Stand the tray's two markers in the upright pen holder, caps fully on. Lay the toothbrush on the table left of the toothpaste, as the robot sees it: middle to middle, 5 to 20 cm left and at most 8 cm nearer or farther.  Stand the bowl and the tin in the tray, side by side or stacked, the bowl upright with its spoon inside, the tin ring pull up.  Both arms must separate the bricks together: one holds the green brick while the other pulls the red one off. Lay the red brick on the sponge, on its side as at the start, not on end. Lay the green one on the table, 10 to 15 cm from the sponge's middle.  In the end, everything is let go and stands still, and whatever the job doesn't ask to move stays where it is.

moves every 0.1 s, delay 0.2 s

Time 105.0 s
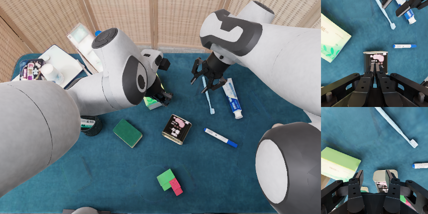C568 R536680340463589475575513435043e556559254 L504668317541591492580460456001e443547229

R497505497500511492506 L464489490500499508499
R496504496500511492513 L462488489501499508499
R496503496500512492514 L460488489501499509499
R497504496501514491513 L455486488501499509499
R498503497501510493500 L464489490500498508499
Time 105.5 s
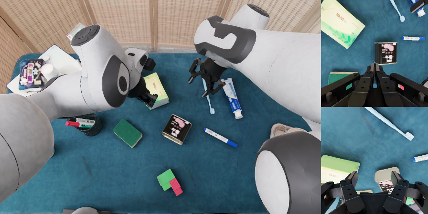C568 R534680338468592477564504423076e555557251 L489664315534594494583467455001e440546220

R497503495501511493507 L462487489500498508529
R497503495501514492507 L459487489500498509529
R497503495501515492506 L458487489500499509529
R495503493501518491500 L459487490500498508540
R494503492501520490500 L461487490500498508535
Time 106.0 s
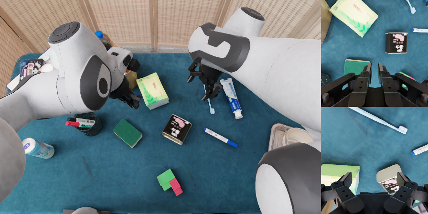C568 R533681336472594480551497414084e554555248 L475659312527596494585473455025e438545211

R494503491502522489500 L470491492500499507540
R493503490502523488500 L479494493500499506540
R493503489502524489500 L488497495500499504531
R493502489503524489500 L492499496500500504519
R494502489503525490500 L494499497499500503507
